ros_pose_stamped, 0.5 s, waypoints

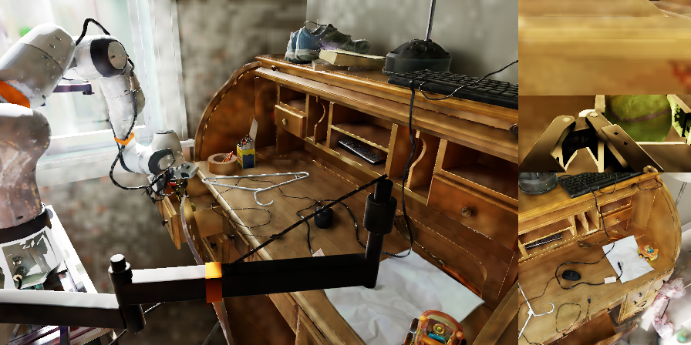R 532 273 38, 14 -2 -99, 20 98 1, 62. Camera 11 -854 751, 57 71 -41, 78 -62 0
pose: {position: {x: 0.5317, y: 0.2728, z: 0.0377}, orientation: {x: 0.102, y: 0.992, z: -0.002, w: 0.071}}
gripper: {position: 0.0620}

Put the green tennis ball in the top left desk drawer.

pose: {position: {x: 0.5294, y: 0.2721, z: 0.0380}, orientation: {x: 0.104, y: 0.992, z: -0.005, w: 0.068}}
gripper: {position: 0.0795}
